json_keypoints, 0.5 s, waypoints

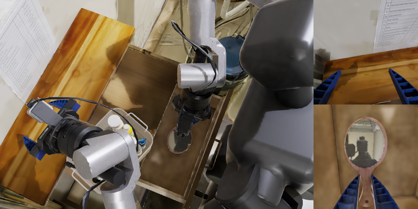R 204 -15 -117, 0 17 -98, 100 3 1, 22. L 535 227 148, 81 -10 -57, -14 -99 -2, 102. Camera 146 366 1112, 13 -30 -95, -91 -41 0
{"right": {"points": [203.7, -35.4, 1.7, 182.7, -15.4, -116.7, 225.2, -13.9, -116.4]}, "left": {"points": [438.0, 239.0, 217.0, 527.1, 166.4, 146.8, 543.9, 287.4, 149.3]}}

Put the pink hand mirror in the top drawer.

{"right": {"points": [202.7, -33.9, -26.0, 192.4, -13.6, -144.3, 212.4, -12.9, -144.2]}}
